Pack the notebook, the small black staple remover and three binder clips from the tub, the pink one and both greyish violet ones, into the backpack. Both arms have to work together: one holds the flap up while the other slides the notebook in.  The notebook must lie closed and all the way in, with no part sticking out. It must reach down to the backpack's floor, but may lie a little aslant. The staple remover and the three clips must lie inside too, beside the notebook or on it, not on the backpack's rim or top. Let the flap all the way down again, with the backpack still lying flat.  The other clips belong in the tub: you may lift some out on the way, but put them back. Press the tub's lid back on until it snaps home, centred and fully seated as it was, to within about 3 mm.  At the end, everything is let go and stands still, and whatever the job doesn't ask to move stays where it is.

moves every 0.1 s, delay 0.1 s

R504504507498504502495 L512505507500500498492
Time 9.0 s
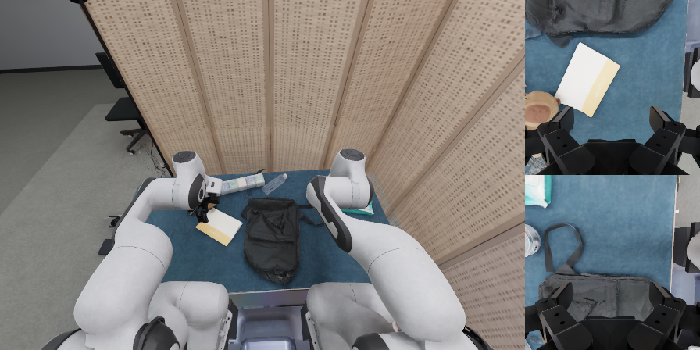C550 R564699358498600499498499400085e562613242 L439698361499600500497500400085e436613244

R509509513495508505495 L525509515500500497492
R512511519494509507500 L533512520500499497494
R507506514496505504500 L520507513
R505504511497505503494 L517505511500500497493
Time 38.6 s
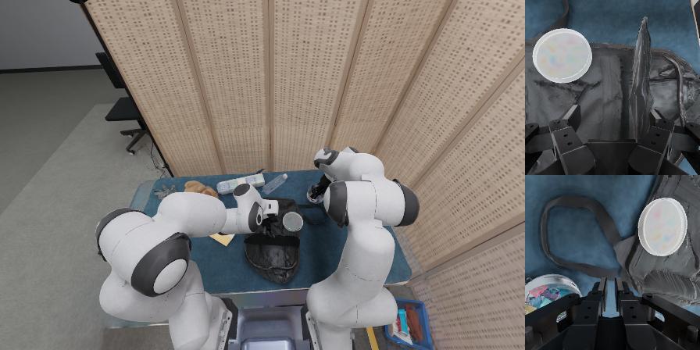C550 R565746412462592490414461468005e566621321 L507740361538592492495493400064e437607290

R503503520502498492500 L497502506492500495490
R508504527503496489500 L497503504489499494490
R503504528503497489500 L494503508490500494491
R499508526502498491490 L495502510491500495486
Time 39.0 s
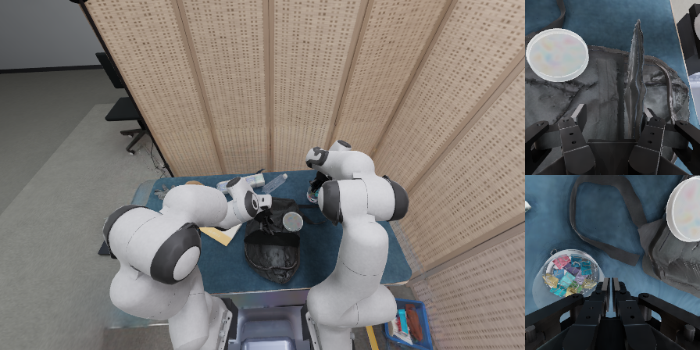C550 R565747423476597492411475463005e563625326 L505741363546587480494481402054e442608294

R507510527503497490496 L497502505490499495490
R507510530503497490500 L494504507490499495492
R500506519501499494500 L496503506494500497500
R502504513501499495500 L500502505496500499500
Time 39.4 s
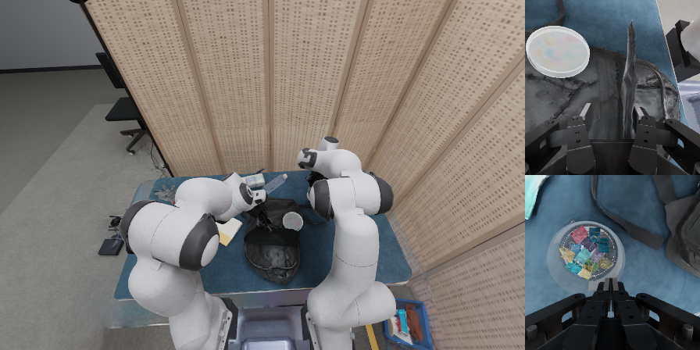C550 R565751433488599496410487459001e560630332 L503741365552580470494469405044e450610298

R505503514502499495500 L501503506495500500500
R502506516502499495499 L499504507495500500500
R500507512501499496499 L499503507496500500500
R503503509501499497499 L499502504497500499500
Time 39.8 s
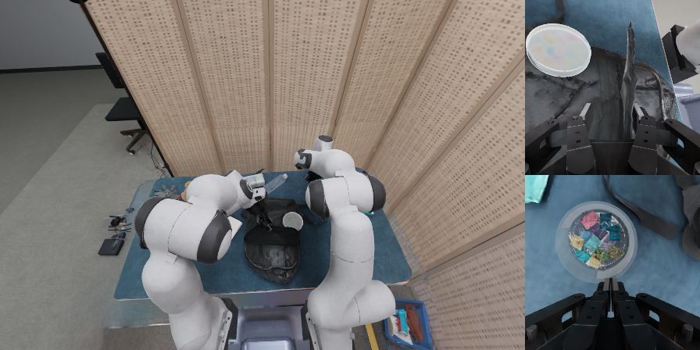C550 R566754438495600498410495457001e558633335 L503743367552578466494463407044e455612302

R503501508501499497499 L499502503
R502502507 L499503504498500500500
R501503507500500498499 L500502503497500500500
R502502507501500498499 L499501504
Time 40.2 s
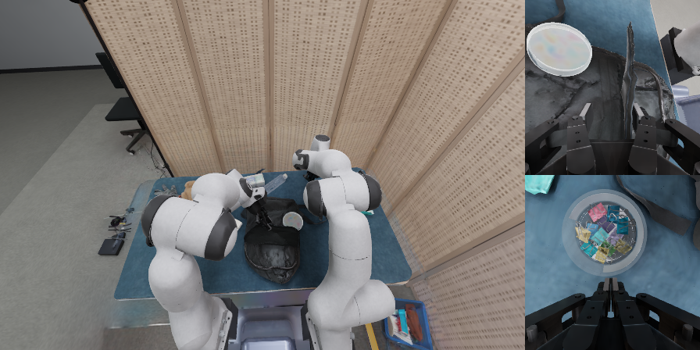C550 R567754442498600499411498455001e557636337 L503743367553576462494459409044e458614304

R502502506501499497499 L499502504498500500500
R500501503 L500501502
L500501501
hold
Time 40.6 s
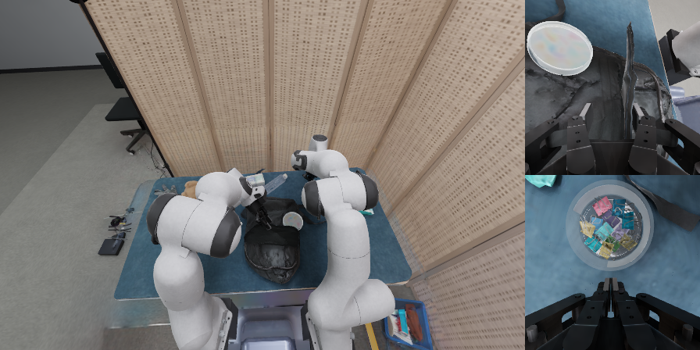C550 R567755443501600500411501454001e556637338 L503743368553575461494458409044e459614305

hold
hold
hold
R507499486500501501499
R514499473500502501499
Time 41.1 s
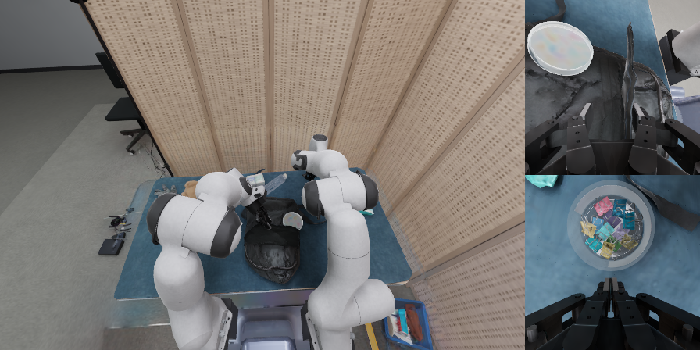C550 R568755442500600500411500455001e557635337 L503743368553575461494458409044e459614305

R518498465500502500499
R510499478
R506509483500501500499
R510519480
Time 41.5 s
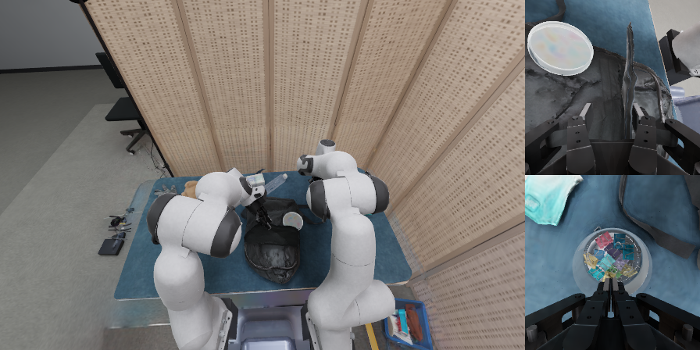C550 R573755431500600499410500457001e559630332 L503743368553575461494458409044e459614305

R509516484
R503517495
R496519503
R499521502
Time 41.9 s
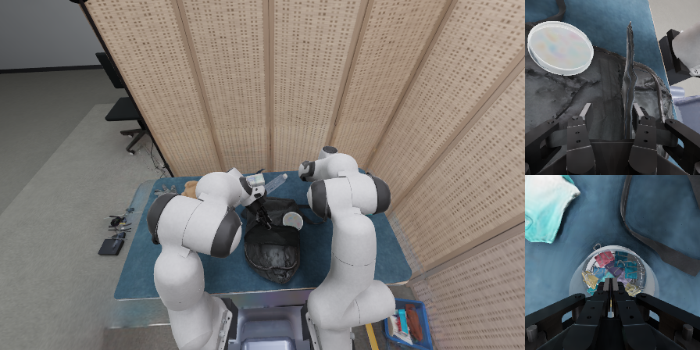C550 R576764427500600499409500458001e559631333 L503743368553575461494458409044e459615305

R501516502
R500509502
R503508500500500499499
R507508499
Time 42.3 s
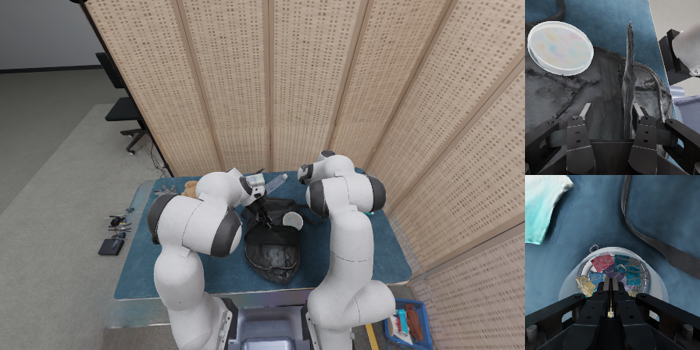C550 R576768427501600499409500458001e558634336 L503743368553575461494458409044e459615305

R509503497497500494499
R509500496495500491499
R504500498496501493499
R501495500498501496499
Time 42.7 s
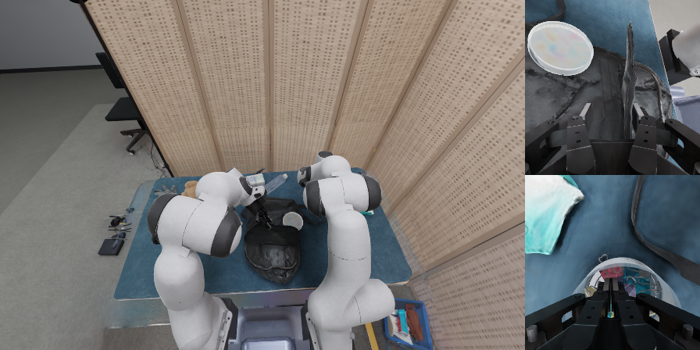C550 R579769426509599495410506458001e556635336 L503743368553575461494458409044e459615305

R504488498498500497499
R502489499498500497499
R499496500
R501502500
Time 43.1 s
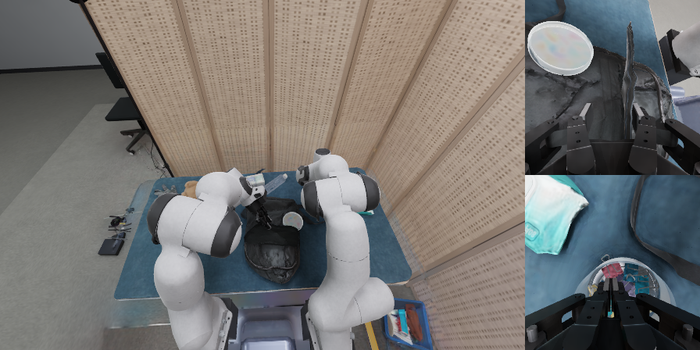C550 R579766425512599493410508458001e555634336 L503743368553575461494458409044e459615305

R502502500
hold
hold
hold
R497497500494501504514
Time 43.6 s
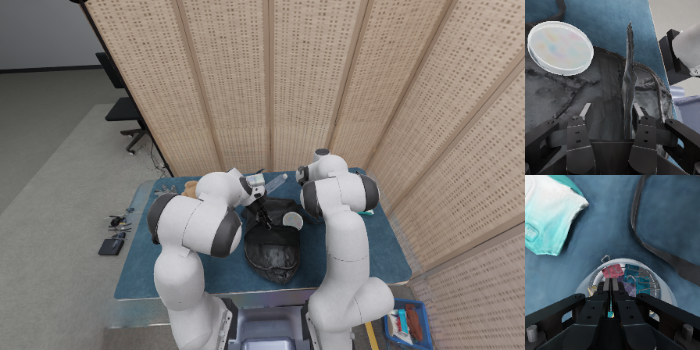C550 R580766425513599493410509458001e555635337 L503743368553575461494458409044e459615305

R493495499488501507508
R491495501485501509519
R492500501486502507514
R493504499490501505508
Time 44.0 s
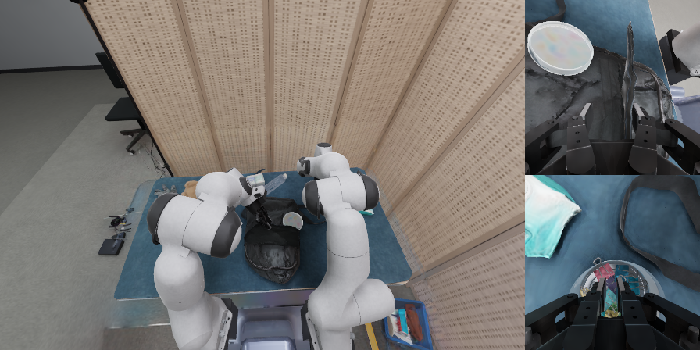C550 R577764424503596474409492460021e557639340 L503743368553575461494458409044e459615305

R496504500495501504505
R497504498497501503505
R497506497496500502500
R497506499497500502500
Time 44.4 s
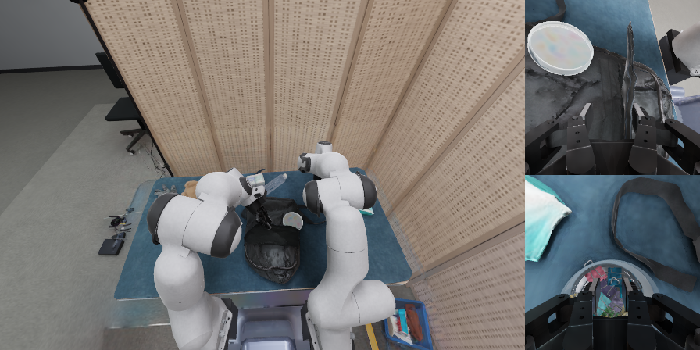C550 R576767423500594467409486462026e558643343 L503743368553575461494458409044e459615305

R497503500
hold
hold
hold
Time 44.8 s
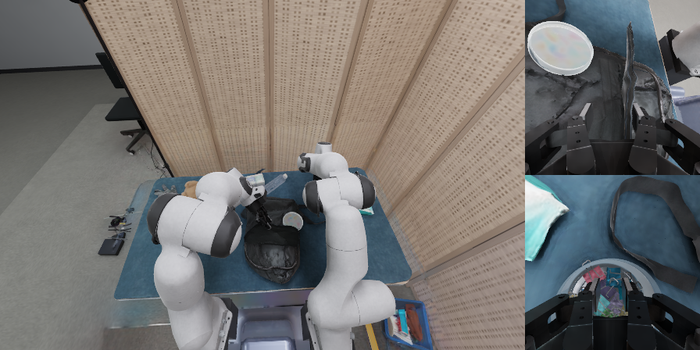C550 R575767423499594466409485462026e559645344 L503743368553575461494458409044e459615305

hold
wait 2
R500502499500502498500
R501504498501505496500
R501506498501503497500
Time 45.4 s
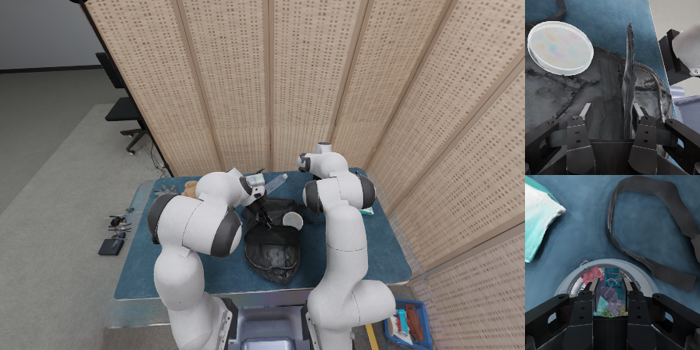C550 R575768423499594466407487465026e558645344 L503743368553575461494458409044e459615305

R500505498
R501502499
hold
hold
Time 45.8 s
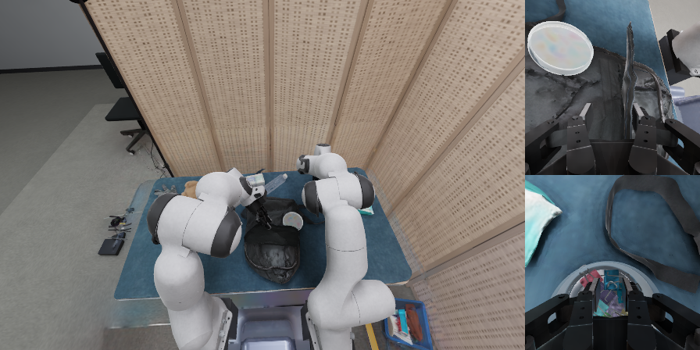C550 R575769422500594467407488466026e558644344 L503743368553575461494458409044e459615305

hold
R501501501500500500475
R501500500500500500475
R500500500500500500478
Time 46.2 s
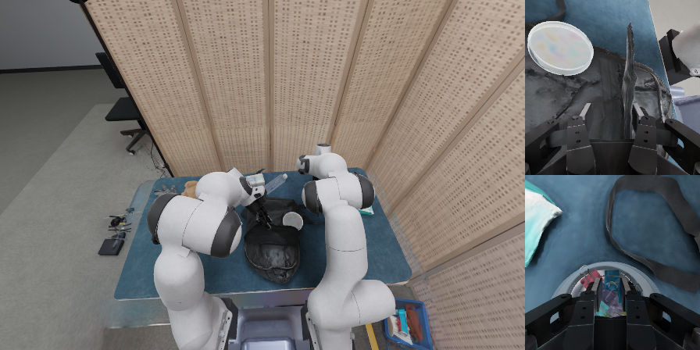C550 R575769422500594467407488466016e558644344 L503743368553575461494458409044e459615305

R500500500500500500484
R500500500500500500484
R500500500500500500484
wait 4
R500494503
R500487505
R500481506
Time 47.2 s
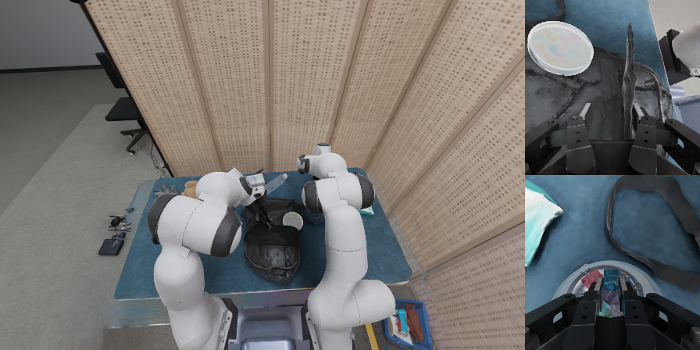C550 R575767423500594467407488465017e558644343 L503743368553575461494458409044e459615305

R500480505
R501490502
R501498500
hold
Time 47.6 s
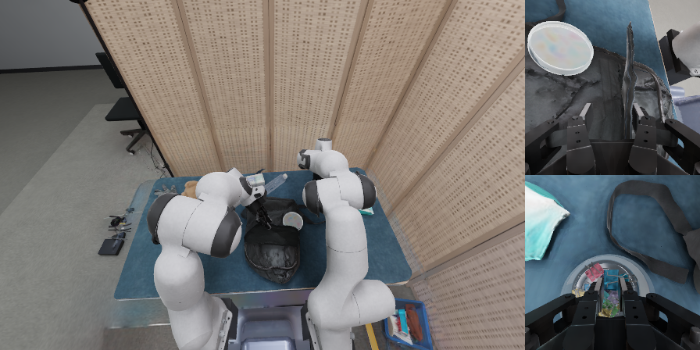C550 R575762425500594467407488466017e558643343 L503743368553575461494458409044e459615305

hold
hold
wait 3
R499499502504506499490
R499499504509511498490
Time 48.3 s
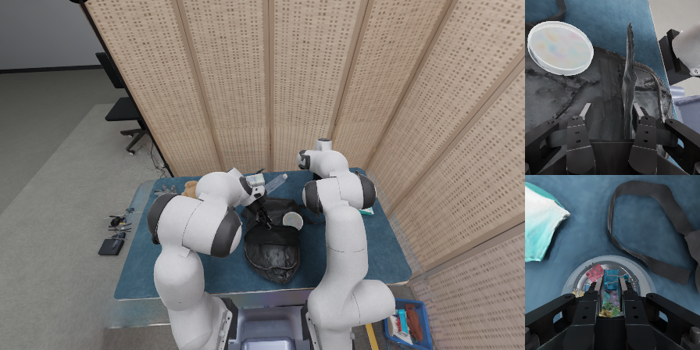C550 R575762426499596471405490471017e558641341 L503743368553575461494458409044e459615305

R499500502512512497490
R498501500511512497490
R497501502511512497490
R499500504511513498490
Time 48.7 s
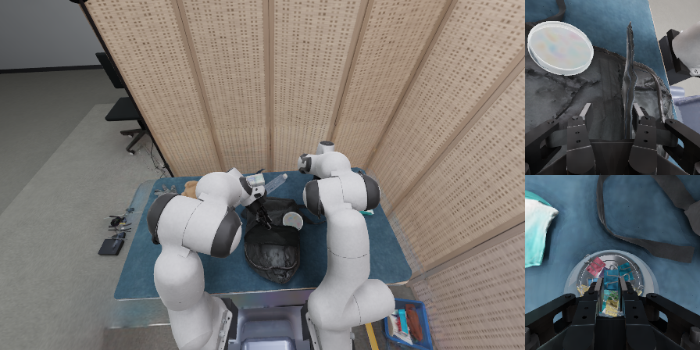C550 R575762427499599485401497486017e557636337 L503743368553575461494458409044e459615305

R501500503512512498490
R501501503512511497490
R500502502512511496490
R499501503513511497490
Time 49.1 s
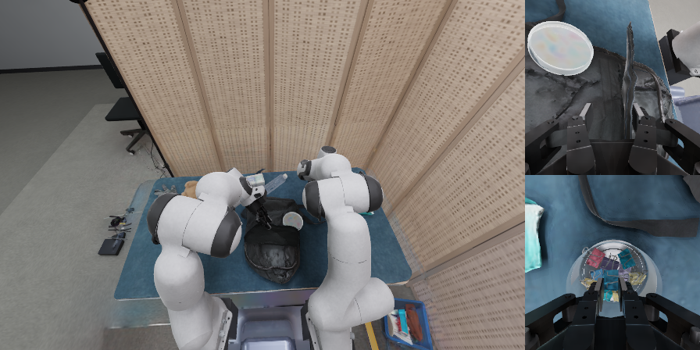C550 R575762429501600503400501504017e555632334 L503743368553575461494458409044e459615305

R501501503514510497490
R503501503514509496490
R503502503513509496490
R502502504514509496490
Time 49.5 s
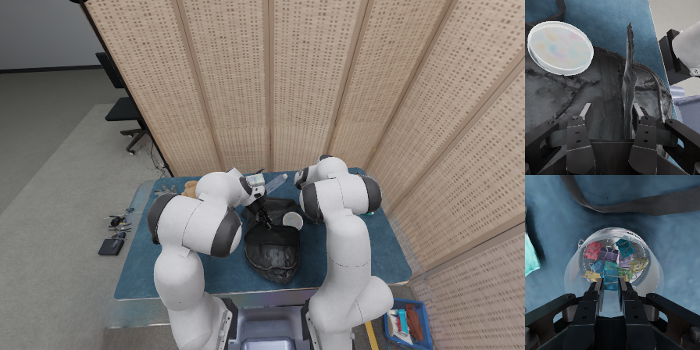C550 R576762431507597523402503519017e552630332 L503743368553575461494458409044e459615305

R503501504514509496490
R503502504514509496490
R502502504514509496490
R504502504514509496490
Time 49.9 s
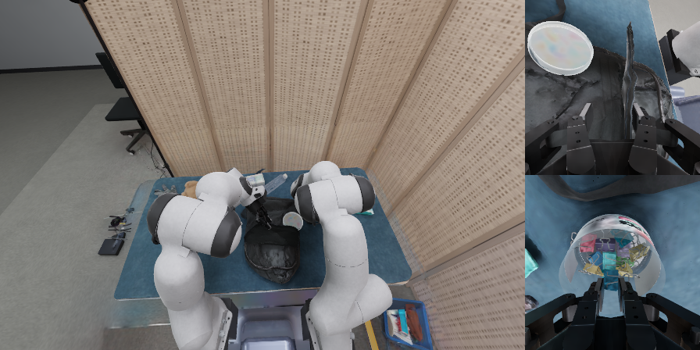C550 R577762434517589543406502534017e548633333 L503743368553575461494458409044e459615305

R503505504511508496490
R503506506509507497490
R502503505505504498514
R502501502502501499505
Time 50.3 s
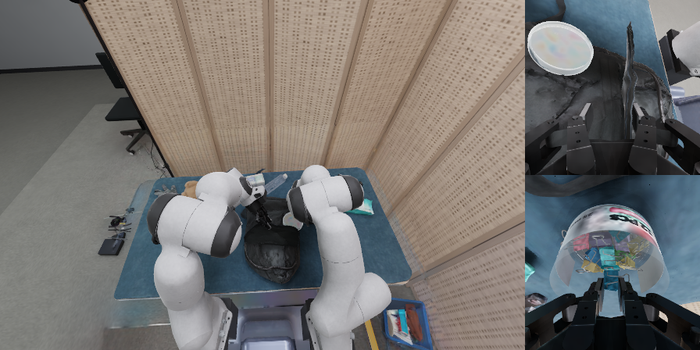C550 R577764435524583551409501541016e544636335 L503743368553575461494458409044e459615305

R502499500500500500505
hold
hold
hold
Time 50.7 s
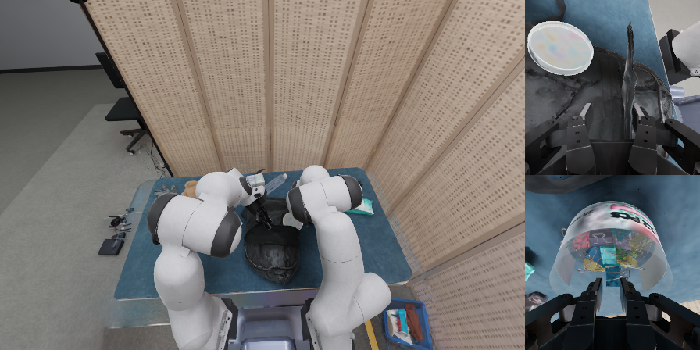C550 R578764435524583551409501541021e544635334 L503743368553575461494458409044e459615305

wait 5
R497489493
R493478487
R493474488495498502500
R495479495490497504500
R504489508486496505493
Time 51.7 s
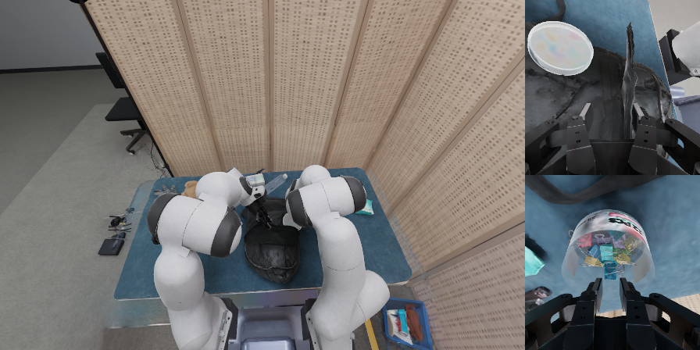C550 R575755431518588543407501538020e544630329 L503743368553575461494458409044e459615305

R505496515485495505493
R505501517484495505491
R506501518484495505495
R504500511491498503500
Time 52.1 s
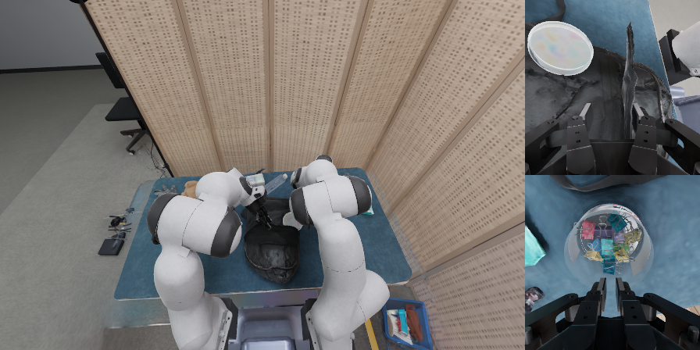C550 R577755436510596525405502531009e546630329 L503743368553575461494458409044e459615305

R503500511493498503495
R500503507491497503495
R503500513490497504500
R504499510495498502500
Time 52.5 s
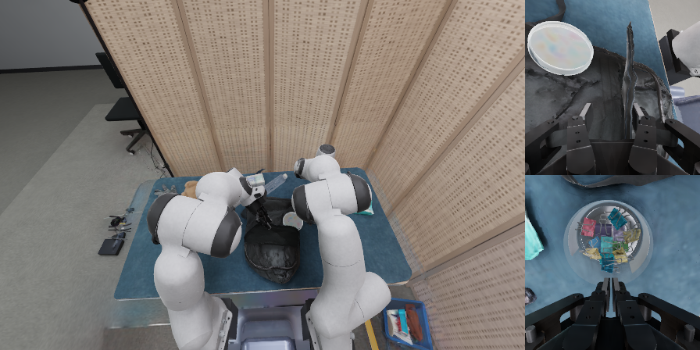C550 R578754441504599512404501527005e548634334 L503743368553575461494458409044e459615305

R501502505496499501500
R499503505494498501500
R502500509493498502490
R505499510493498502496
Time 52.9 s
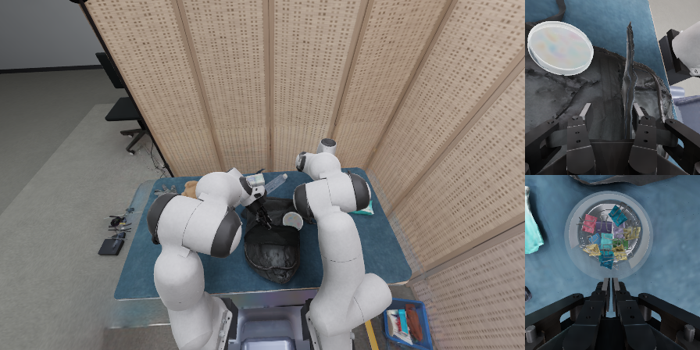C550 R578754443501600504403500524002e550637338 L503743368553575461494458409044e459615305

R503501507494498502500
R499501505497499501500
R499501503
hold
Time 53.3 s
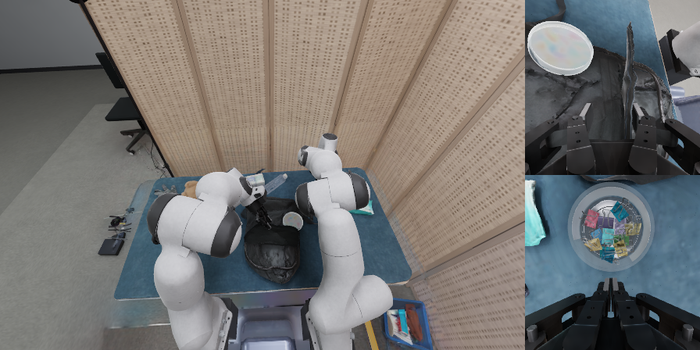C550 R578754444500600500403500523001e551639339 L503743368553575461494458409044e459615305

hold
R498500485499503500499
R495500471498506500499
R495499466498505500499
R495500468499505500499
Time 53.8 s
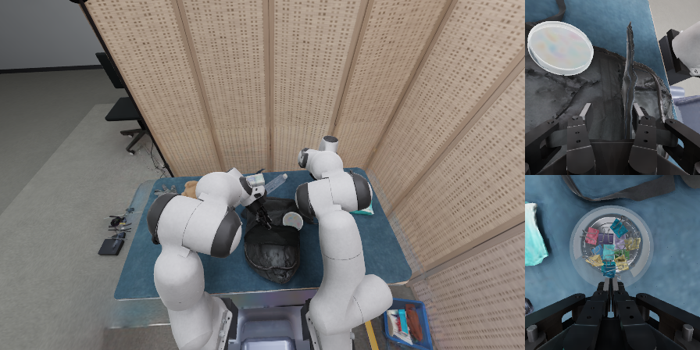C550 R577754435499600497404500528001e551635336 L503743368553575461494458409044e459615305

R497503467498506500499
R497504472498505500499
R498511486
R500518497
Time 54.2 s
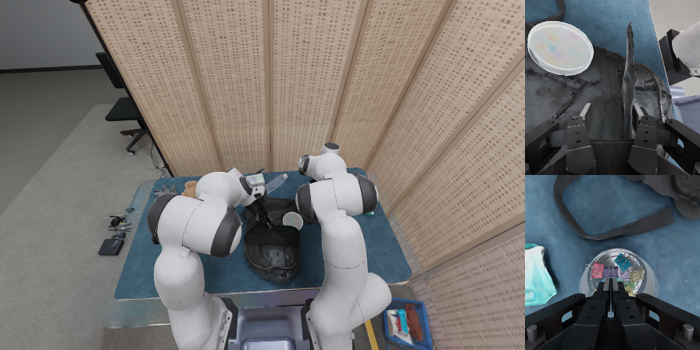C550 R576756424498600495406500534001e550631331 L503743368553575461494458409044e459615305

R501521499
R500516500
R500510501
R500510501
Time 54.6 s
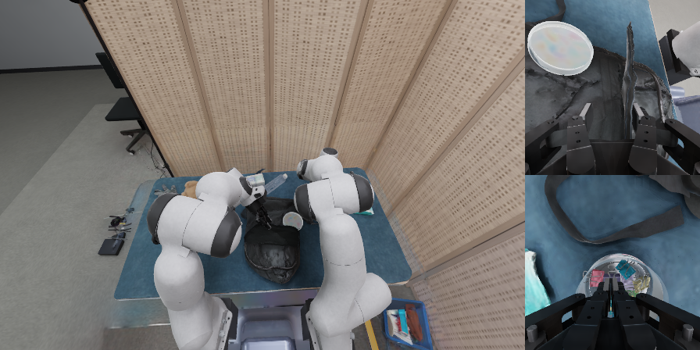C550 R576763423498600495406500535001e549633334 L503743368553575461494458409044e459615305

R501510501
R500507502
R500505502
R500507501
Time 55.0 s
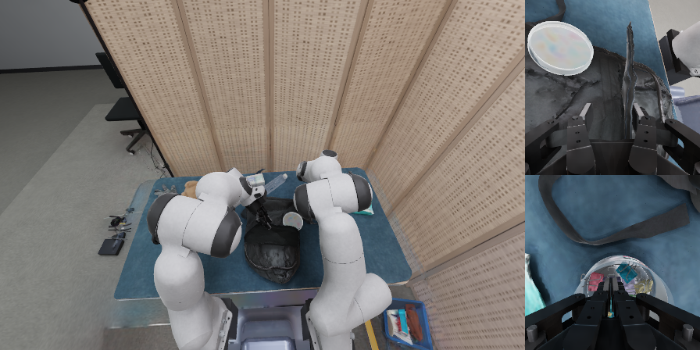C550 R576766423498600495406500535001e549635335 L503743368553575461494458409044e459615305

R501509501
R501507501
R501502502
R500500502
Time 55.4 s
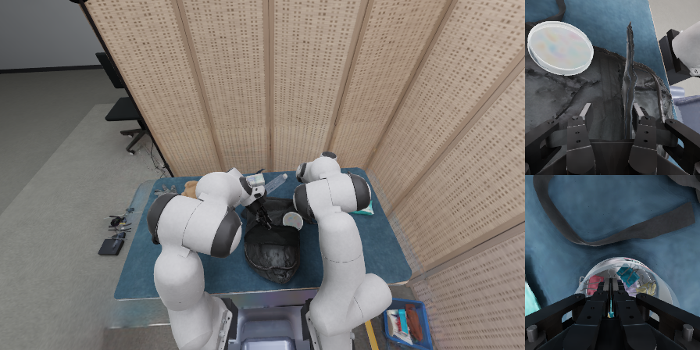C550 R576768423499600495406500535001e549635336 L503743368553575461494458409044e459615305

hold
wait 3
R500502501
R500503501
R500503500
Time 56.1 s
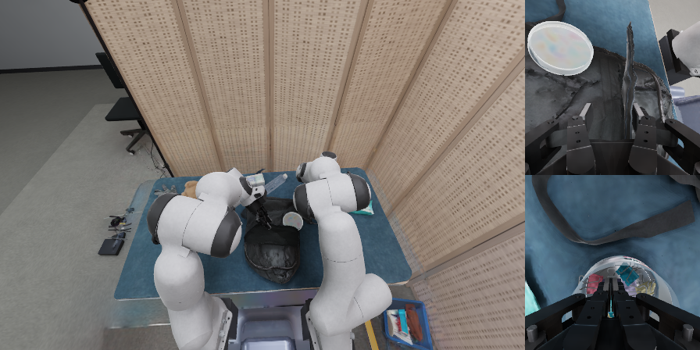C550 R576769423499600495406500535001e549636336 L503743368553575461494458409044e459615305

R500503500
R500503501
R500503501
R501503501
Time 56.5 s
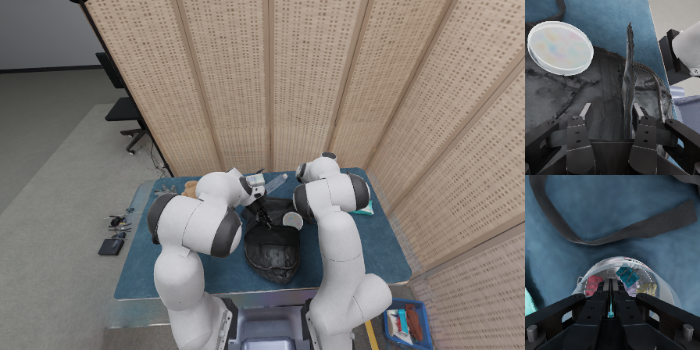C550 R576770424499600495406500535001e549636337 L503743368553575461494458409044e459615305

R500503500
R500504500
R500505500
R500500500
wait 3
R500501500
R500502500
R499502499500495499499
R499502497500489500499
R499502496500488500499
